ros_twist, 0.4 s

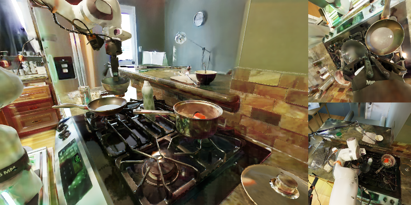R 410 144 236, -12 -28 -95, 33 90 -30, 4. Camera 179 -528 378, 51 78 -36, 83 -55 -1

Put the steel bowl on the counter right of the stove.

twist: {linear: {x: 0.006, y: -0.145, z: -0.002}, angular: {x: -0.04, y: 0.01, z: -0.02}}
gripper: {position: 0.000}
